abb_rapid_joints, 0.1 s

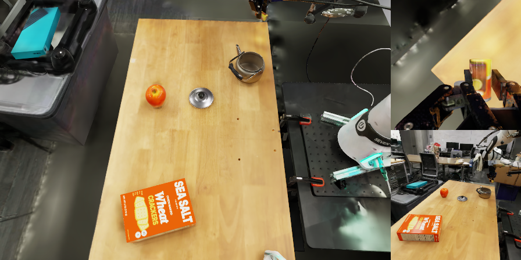R joints -39 45 -26 -91 16 118 -27, 301 -554 87, -18 17 -97, 68 73 0, 27. Camera 517 366 809, 3 -44 -90, -100 -6 0
MoveAbsJ [-38.6,44.6,-26.2,-91.2,16.4,117.7,-26.6], vmax, fine, tool0;
g_MoveTo 26.6;

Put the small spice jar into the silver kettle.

MoveAbsJ [-32.6,35.1,-27.6,-98.7,14.6,117.2,-20.6], vmax, fine, tool0;
g_MoveTo 0.2;
